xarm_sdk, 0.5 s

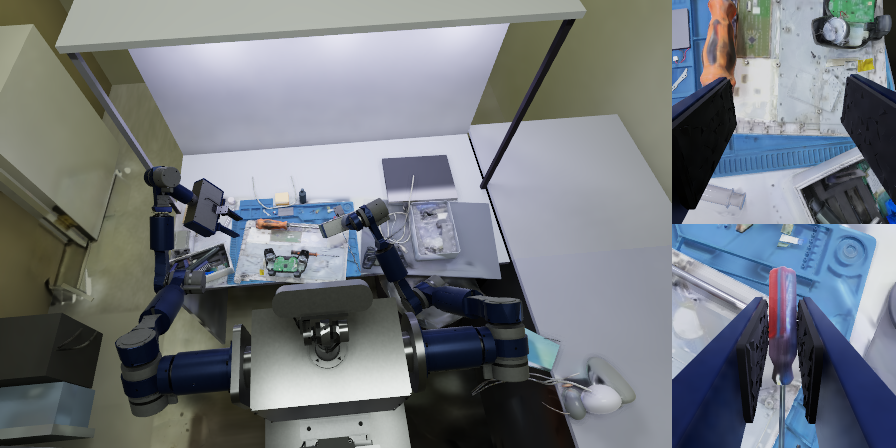R 511 -65 89, 50 11 -86, 29 -96 5, 14. L 500 271 140, -6 -52 -85, -99 12 0, 54. Camera -172 -12 1258, 50 -3 -86, -9 -100 -1
right.set_servo_cartesian([511.2, -64.5, 89.1, 176.6, -30.9, 18.7])
right.set_gripper_position(136)
left.set_servo_cartesian([500.0, 271.4, 139.6, -179.9, -31.6, -96.7])
left.set_gripper_position(534)

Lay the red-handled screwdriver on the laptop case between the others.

right.set_servo_cartesian([509.5, -0.4, 89.1, 176.4, -30.7, 40.5])
right.set_gripper_position(0)
